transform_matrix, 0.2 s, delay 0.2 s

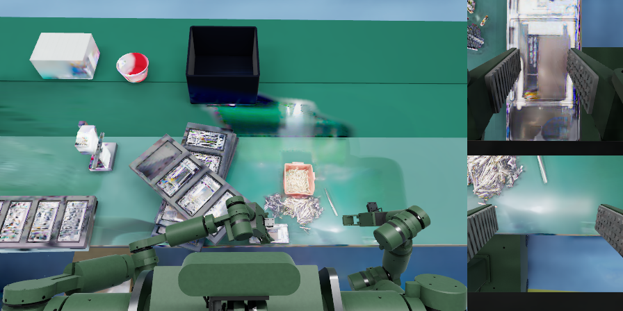R 312 -425 176, 29 2 -96, 2 -100 -2, 85. L 315 -146 27, 0 -41 -91, -100 0 0, 46. Camera -25 16 1219, 49 -2 -87, -1 -100 2
right matrix: 0.958 0.015 0.287 0.312 0.010 -1.000 0.020 -0.425 0.287 -0.016 -0.958 0.176; gripper: 0.085
left matrix: -0.001 -1.000 0.002 0.315 -0.913 0.000 -0.408 -0.146 0.408 -0.002 -0.913 0.027; gripper: 0.046

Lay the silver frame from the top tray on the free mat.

right matrix: 0.958 0.016 0.287 0.312 0.011 -1.000 0.019 -0.425 0.287 -0.015 -0.958 0.176; gripper: 0.035
left matrix: 0.000 -1.000 0.002 0.315 -0.912 -0.001 -0.409 -0.146 0.409 -0.002 -0.912 0.024; gripper: 0.056
